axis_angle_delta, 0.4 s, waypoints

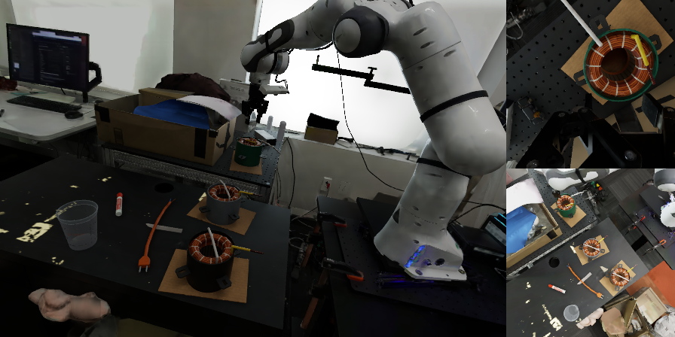R 516 -500 271, -1 -2 -100, 63 77 -3, 62. Camera 406 577 572, 6 -90 -44, -98 -14 16

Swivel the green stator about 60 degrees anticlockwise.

position: -0.4 -2.3 0.1; rotation: 0.14 -0.05 0.99 9.5; gripper: 6.2
